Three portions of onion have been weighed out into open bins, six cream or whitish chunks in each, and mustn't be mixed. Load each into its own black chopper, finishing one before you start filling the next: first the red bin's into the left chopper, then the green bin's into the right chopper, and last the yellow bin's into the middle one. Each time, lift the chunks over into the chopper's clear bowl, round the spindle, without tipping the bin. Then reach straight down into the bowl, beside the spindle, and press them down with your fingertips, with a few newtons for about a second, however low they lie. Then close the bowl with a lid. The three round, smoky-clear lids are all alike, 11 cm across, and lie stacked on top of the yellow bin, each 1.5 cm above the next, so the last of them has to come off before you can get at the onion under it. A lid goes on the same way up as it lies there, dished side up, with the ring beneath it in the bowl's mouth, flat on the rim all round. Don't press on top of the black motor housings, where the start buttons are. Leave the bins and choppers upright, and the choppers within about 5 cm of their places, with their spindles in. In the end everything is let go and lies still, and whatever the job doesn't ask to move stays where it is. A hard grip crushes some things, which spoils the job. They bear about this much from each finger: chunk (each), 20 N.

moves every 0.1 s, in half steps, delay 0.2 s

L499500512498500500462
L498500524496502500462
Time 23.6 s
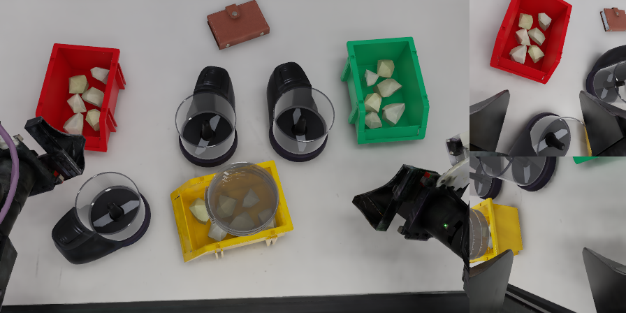C569 R553696308455556569582557507085 L429681325505543590591461513085

L498496562492506501473
L496484600492510501500
L494458648496514504500
L490436678502516504500
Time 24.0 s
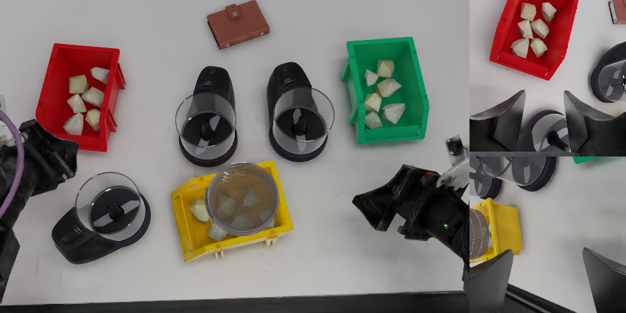C569 R553696308455556569582557507085 L430687327506551586591462516048

L492430682506518504500
L492432678504520502500
L501464640498518502500
L509498605490518501500
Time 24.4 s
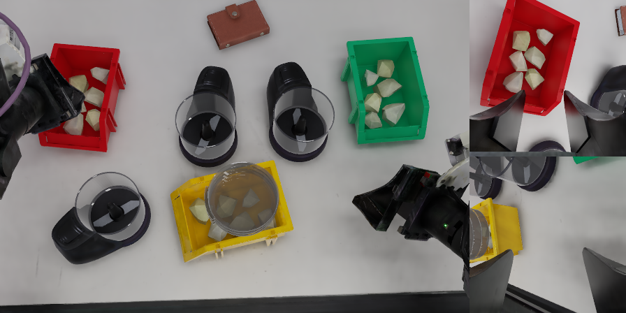C569 R553696308455556569582557507085 L429686351511560579592464514048

L512516555488514501500
L514518527490512499500
L511498513496510500500
L507478514504508500500
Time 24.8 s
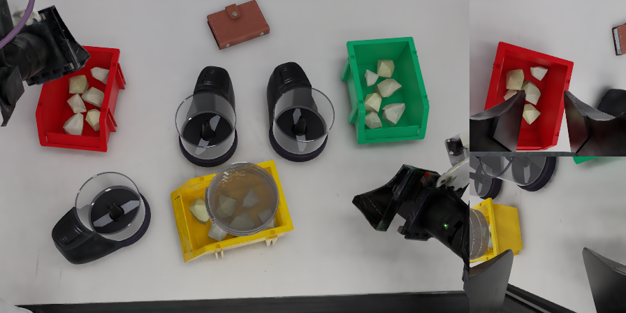C569 R553696308455556569582557507085 L429689367516564575593464511048

L505470518508506501500
L505468518508506501500
L505470518508506501500
L505470518508506501500
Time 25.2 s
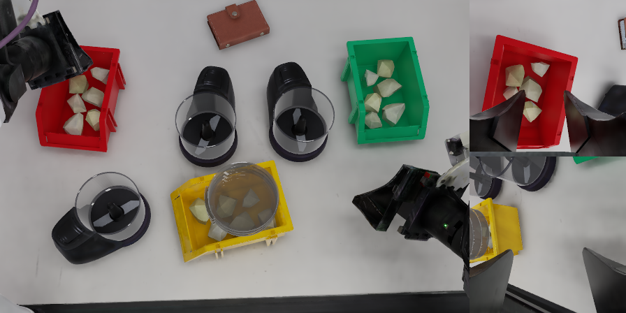C569 R553696308455556569582557507085 L430691366517567572593464511048

L505474518508504501500
L503486510
L502498502
hold
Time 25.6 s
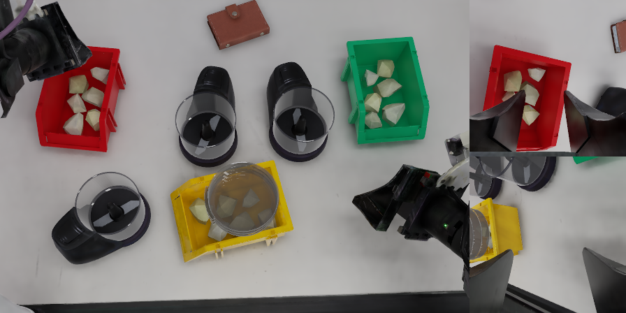C569 R553696308455556569582557507085 L430687368518565574593464508048

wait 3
L502512504498500500492
L502524506494502500492
L503552514488504501494
L505572522482508501500
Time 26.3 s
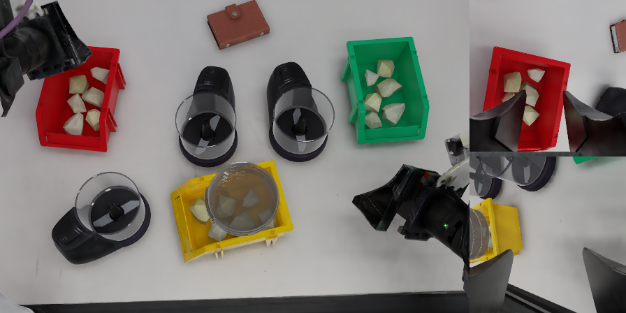C569 R553696308455556569582557507085 L430688368518565574593464508043

L507578522482508501500
L511576517482508499500
L512554505486506499500
L510530505492504499500
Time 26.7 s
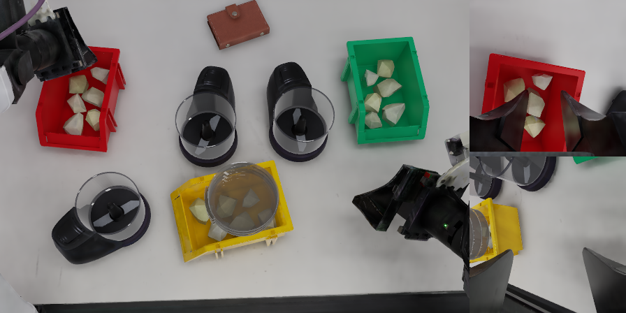C569 R553696308455556569582557507085 L431700372520571567593465509040

L508508503
L504498502
L502496500
hold
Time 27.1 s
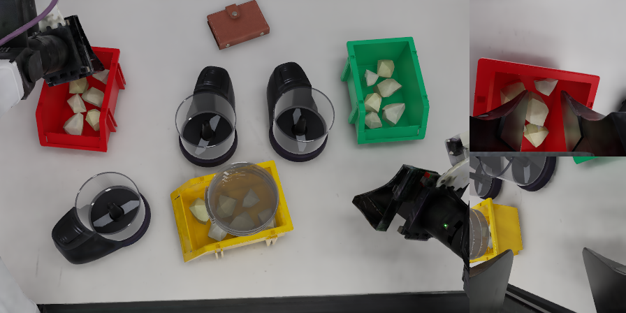C569 R553696308455556569582557507085 L432706372522574563593465509040

L502496500
L502496500
hold
hold
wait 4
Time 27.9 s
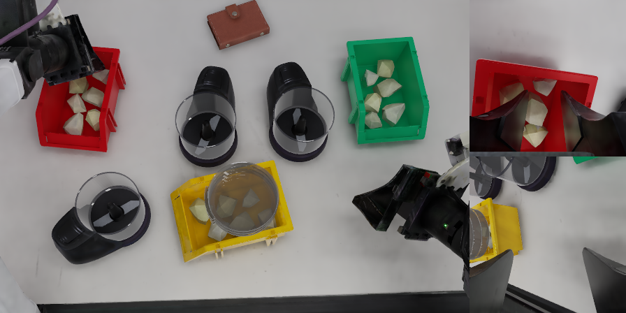C569 R553696308455556569582557507085 L432705372522574563593465509040

hold
L502506504498502500500
L504514506
L507522509496502500500
L510534507494502500500
L510540507492502499500
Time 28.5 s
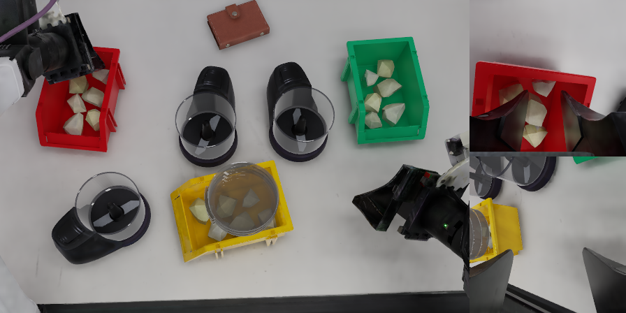C569 R553696308455556569582557507085 L432705373522574563593465508040

L510538507492502499500
L508534507494502500500
L508530505494502500500
L504522502
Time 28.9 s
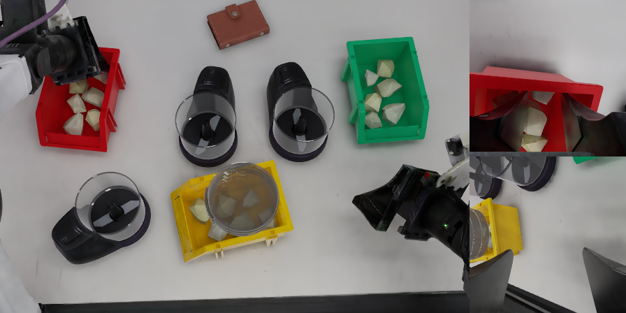C569 R553696308455556569582557507085 L434710374523576560594466508040

L502516502
L500510500
L500508500
L500508500500500500495
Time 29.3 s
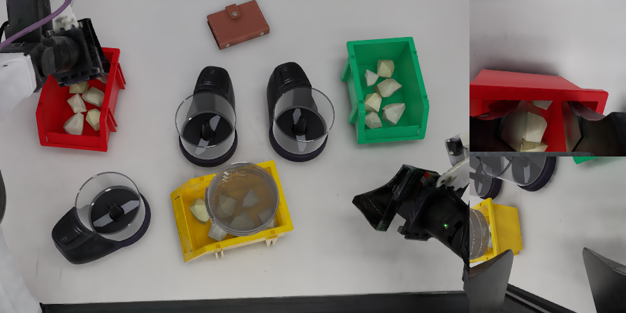C569 R553696308455556569582557507085 L435712374524577559594465508040

L500508500500500500495
L500508500500500500492
L500508500500500500492
L500506502500500500492
L500504502500500500492
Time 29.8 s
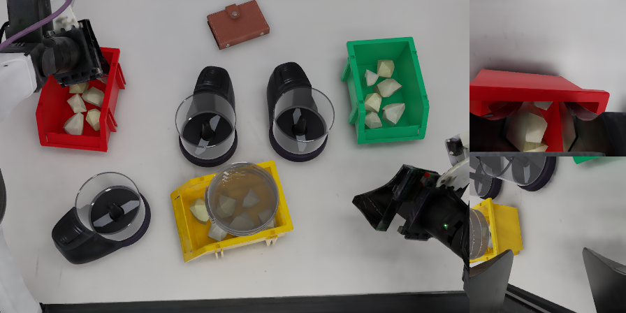C569 R553696308455556569582557507085 L435713374524578558594465508032

L500504500500500500495
L498504500500500500495
L498504500500500500506
L498504500
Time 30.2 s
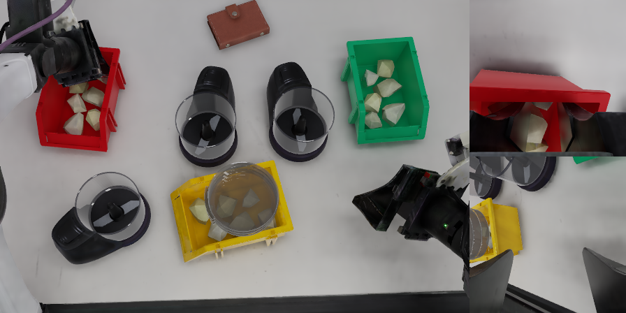C569 R553696308455556569582557507085 L435713374524578558593465508030

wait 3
L492488499502498500500
L486474497506496500500
L481452491510494501500
L477428484514494501500
L469392478520492501500
L465356478526490502500
L479308459532498504500
L496284436532504506500
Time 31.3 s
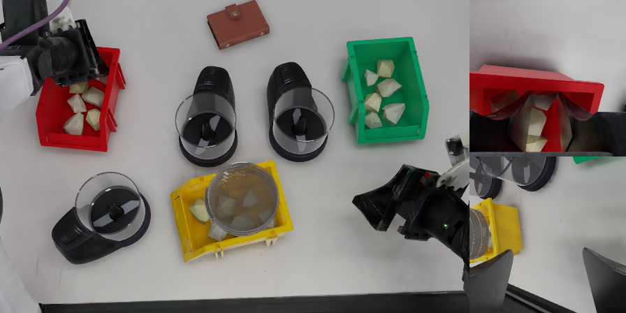C569 R553696308455556569582557507085 L434708373524575561593465507030

L522338383527518510500
L538402344521528513500
L552470317515534517500
L562500320513540519500
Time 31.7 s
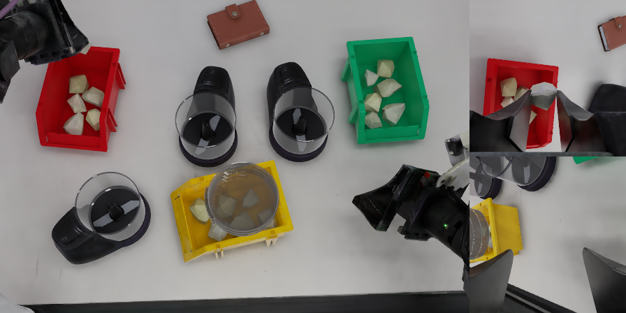C569 R553696308455556569582557507085 L433678367523562575595468498030

L563498328517540519500
L559488333523540520500
L555494339519538517500
L550508343513536517500
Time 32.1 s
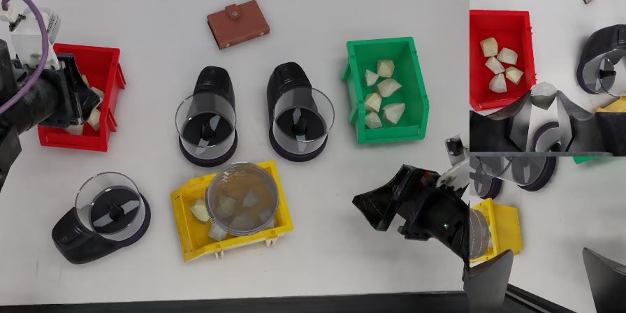C569 R553696308455556569582557507085 L442676340532558575595477477030

L539532366501530516500
L529554386491524517500
L509566424483512517500
L497568454479502515500
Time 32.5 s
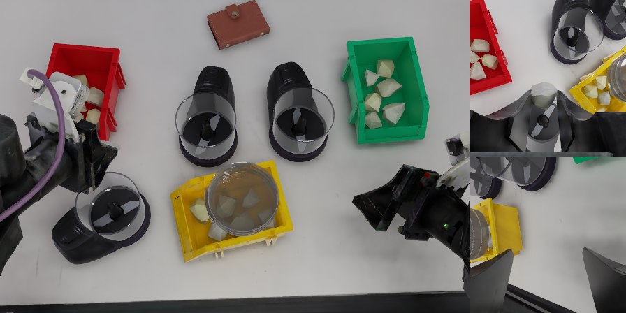C569 R553696308455556569582557507085 L453672319545551574589487456030

L486554475481496511500
L485540483488494507500
L487528485492496505500
L487524485494496506500
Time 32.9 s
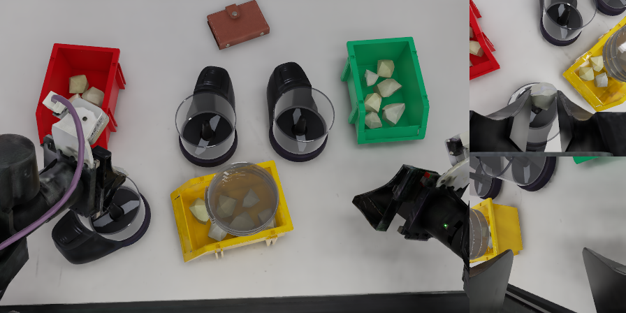C569 R553696308455556569582557507085 L455678313546557568587488452030

L487520485494496506500
L487520485494496504500
L489518485496496504500
L493512490
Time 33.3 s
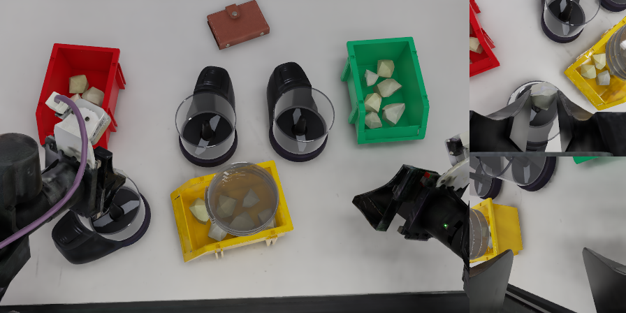C569 R553696308455556569582557507085 L454679313545559568587489452030

L498504494
L500500500
hold
hold
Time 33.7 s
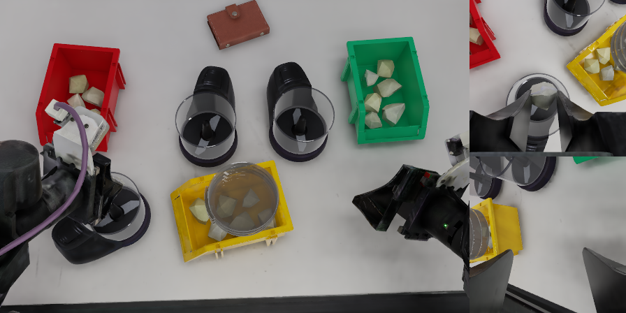C569 R553696308455556569582557507085 L453681311543560568588490454030

hold
L504514498494500500500
L504528498488500501500
L504542498480500503500
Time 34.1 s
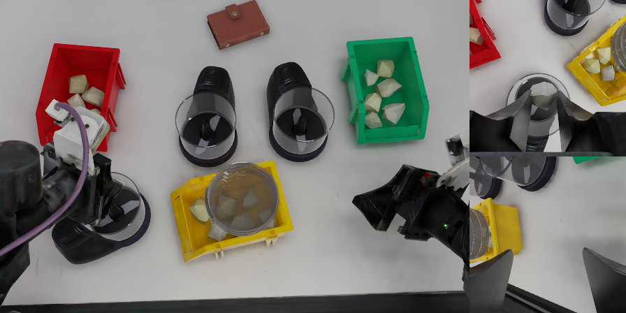C569 R553696308455556569582557507085 L453681311542560568588490454030

L504548500478500505500
L506552502476500504500
L506546502478500505500
L506538504480500503500
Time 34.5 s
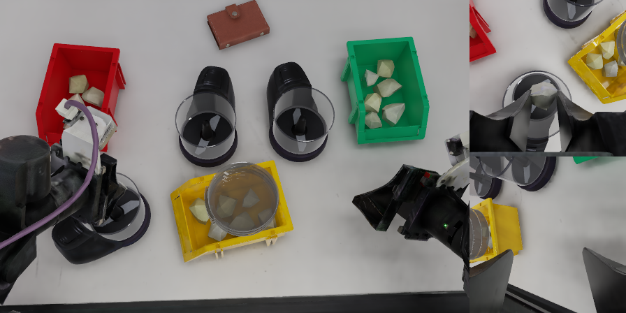C569 R553696308455556569582557507085 L453687311541567562588488454030

L508532507482500503500
L507530509482500503500
L507526510484500503500
L505520512486498501500
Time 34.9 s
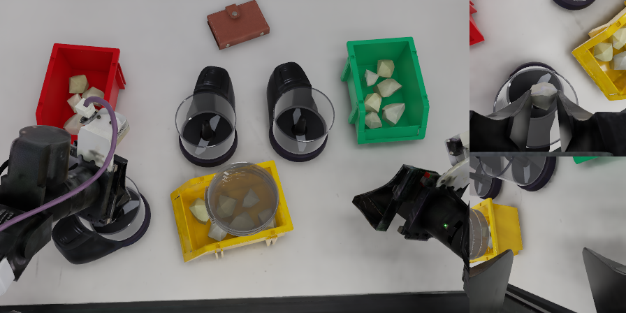C569 R553696308455556569582557507085 L453696310539576552588486456030

L507516516488498501500
L507510518490498499500
L507506520492498499500
L507496518
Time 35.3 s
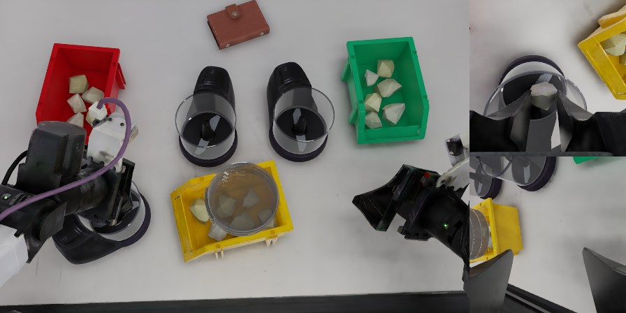C569 R553696308455556569582557507085 L453703309536583543589483457030

L507486518
L505482516502498496514
L505482516502498496508
L505482516502498496506
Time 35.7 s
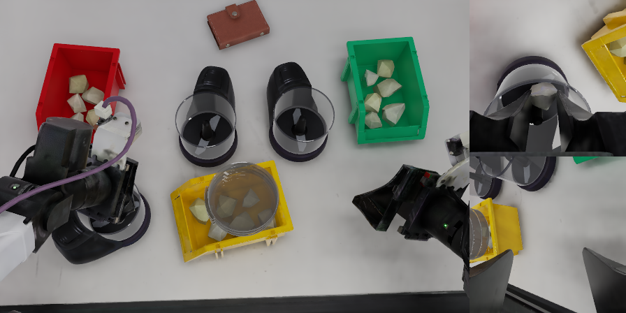C569 R553696308455556569582557507085 L453705310535585540589483458031

L507482516
L507482514
L505486510
L504492504
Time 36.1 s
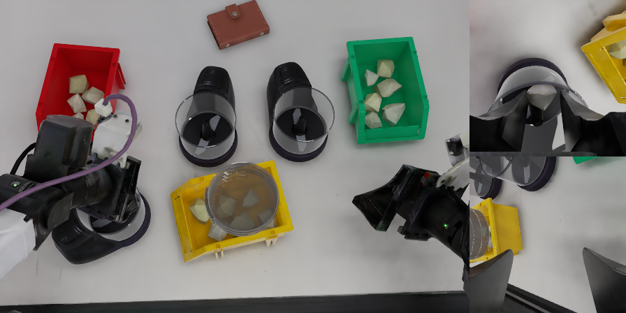C569 R553696308455556569582557507085 L454705311535584540589483458039

L504496502
L504496502
L504496502
L504496502
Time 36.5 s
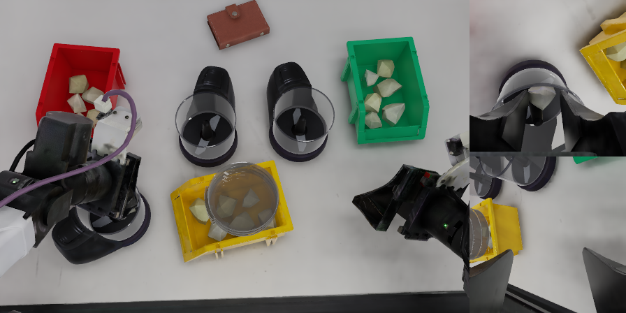C569 R553696308455556569582557507085 L454704311535584540589483459038

L504496504
L504496504
L504496504
L504498504
L504498502
L504498502
L504498502
L504498502
L502498502
L500482502508500497500
L498466500516500495500
L494440496531498492500
L491422491541498491500
L478414505542492495500
L467426518534486500500
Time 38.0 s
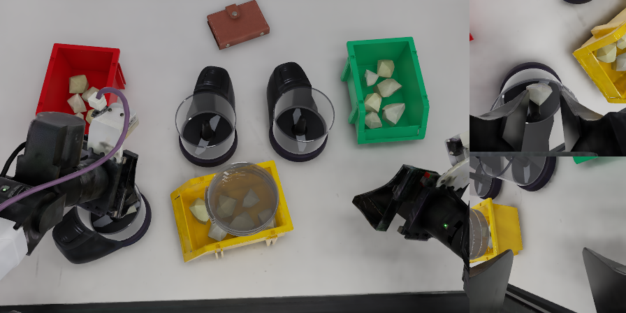C569 R553696308455556569582557507085 L455697312540578548588482456038

L441472568511472515509
L422494617498458524509
L410504656492450532507
L401514666492446538500
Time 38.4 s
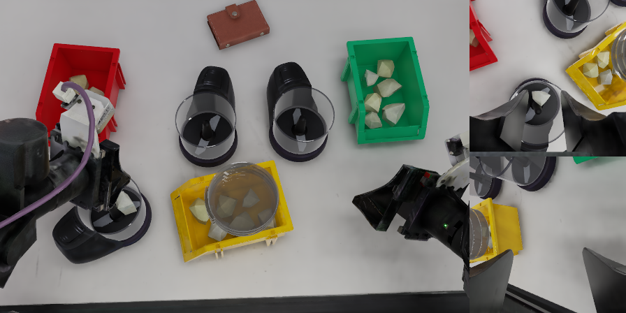C569 R553696308455556569582557507085 L453682318541565564589485457043

L397510660492444538500
L393492659498444538500
L392494657495444540500
L390508643489442539500
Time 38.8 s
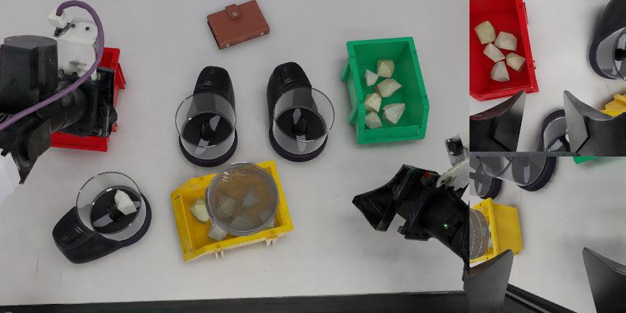C569 R553696308455556569582557507085 L444683344520573566597494477047

L404550588478454535500
L419586539470464530500
L435592490466474526500
L448578475471480522500
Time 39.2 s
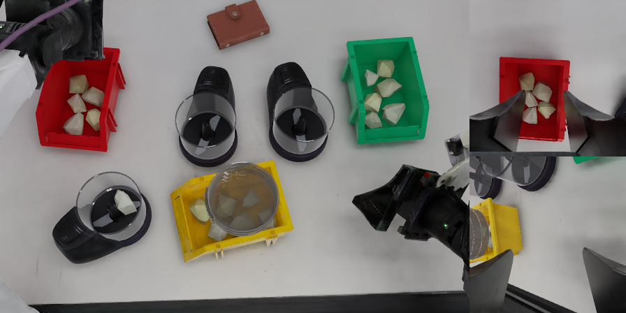C569 R553696308455556569582557507085 L435683371499573568600504497047

L458544473479486519500
L461518477489488517500
L461506479491488515500
L463508480491488515500
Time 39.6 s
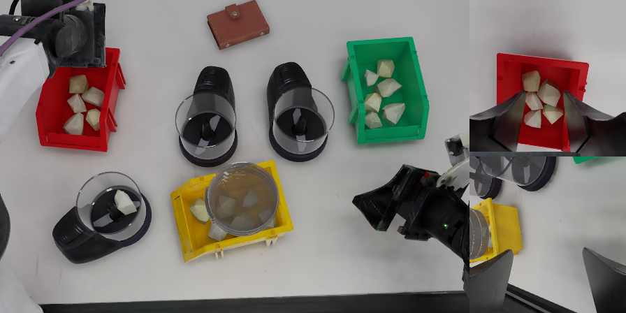C569 R553696308455556569582557507085 L432693371494580560600508500047

L463508480491488515500
L463508480491488515500
L465510480491490515500
L471508484493492512500
L481504491495494510500
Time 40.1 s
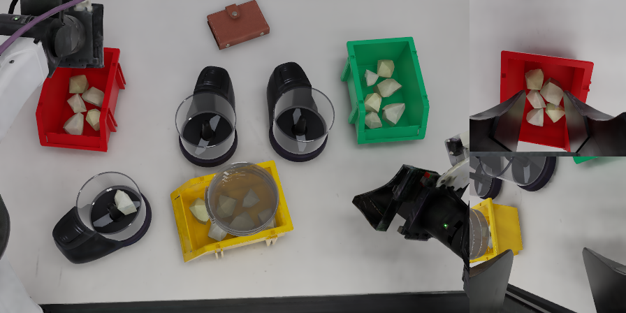C569 R553696308455556569582557507085 L430694370490581558599510502047

L490504493498498506500
L498502498
hold
L504502500
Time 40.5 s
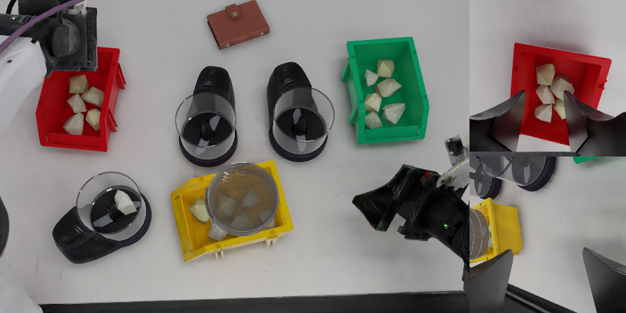C569 R553696308455556569582557507085 L427694368484581556599515506047

L504502500
L504502500
L504502500
L504502500
L504502500
L504502500
L504502500
L502516500496502500495
L500532502494500500495
L496558504488500499492
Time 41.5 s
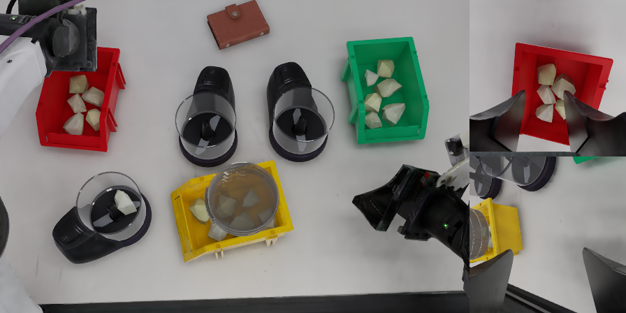C569 R553696308455556569582557507085 L427694368484581556599515506047

L492582503482498501495
L492578505484498501500
L490558505488498499500
L489524509
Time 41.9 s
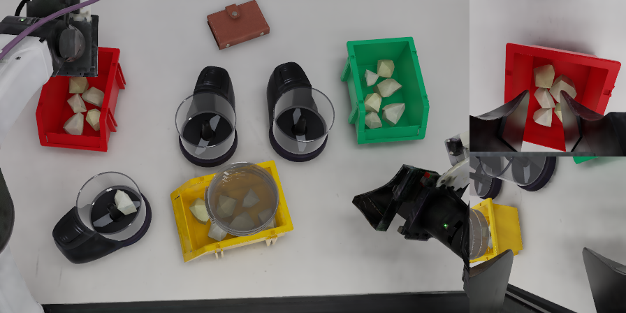C569 R553696308455556569582557507085 L427702368484585551599516504038

L489500513
L493492514
L495494512
L495494512
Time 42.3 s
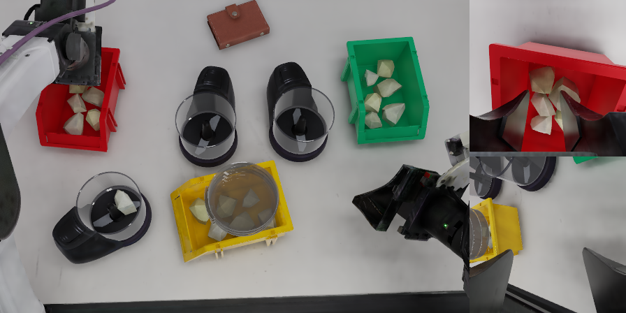C569 R553696308455556569582557507085 L426708367483587546599517504038

L495494512
L495494512
L497494510
L499496508
hold
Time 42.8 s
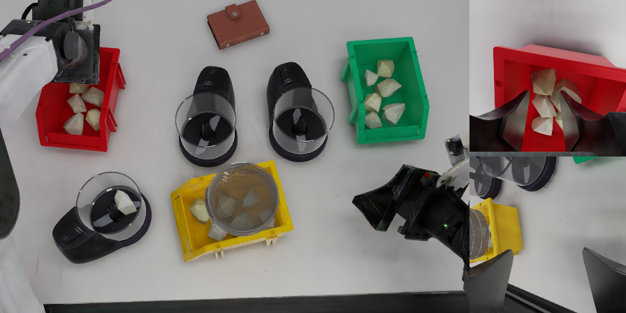C569 R553696308455556569582557507085 L426707368484587547599516504038

hold
hold
hold
hold
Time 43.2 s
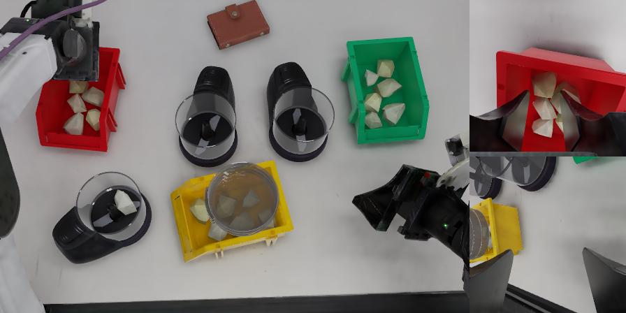C569 R553696308455556569582557507085 L425707369484586548599516505038

hold
L498506500498500500500
L498514502496500502500
L496522504
L494528502494498502500
L492530499492498501500
L490526501494498502500
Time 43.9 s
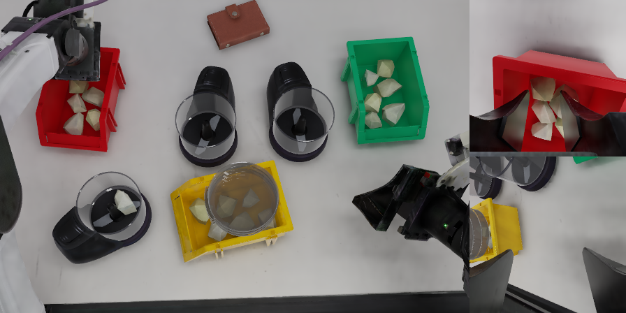C569 R553696308455556569582557507085 L426709370484587547599516504038

L490522501494498502500
L490522497494498502500
L494514498
L496508496
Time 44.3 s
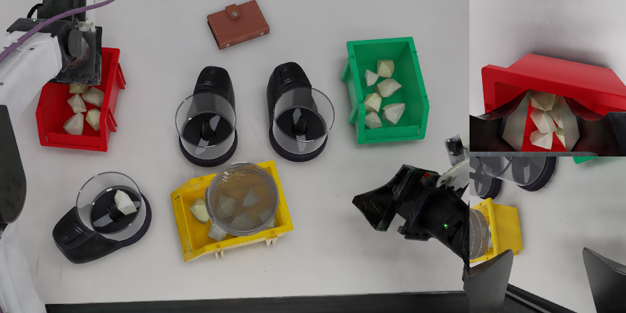C569 R553696308455556569582557507085 L425713370483588544599516505038

L496502496
L496500496
L496500496500500500495
L496500496498500500495
